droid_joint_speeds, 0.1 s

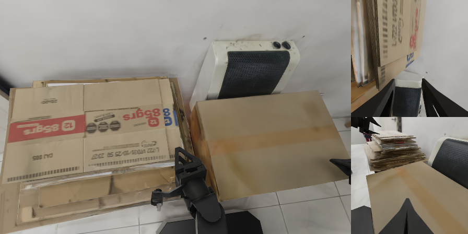R joints -2 41 6 -75 -14 63 -20, 364 -268 154, 46 87 -20, 88 -47 1, 0. L joints -4 -4 -2 117 103 46 22, 418 241 207, 89 22 -40, 39 8 92, 39. Camera 315 322 733, 38 -15 -92, -12 -99 11

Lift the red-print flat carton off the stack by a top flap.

[0.00, 0.00, 0.00, 0.00, 0.00, 0.00, 0.00, 1.00, -0.02, 0.12, 0.05, -0.09, -0.02, -0.07, 0.13, 0.60]
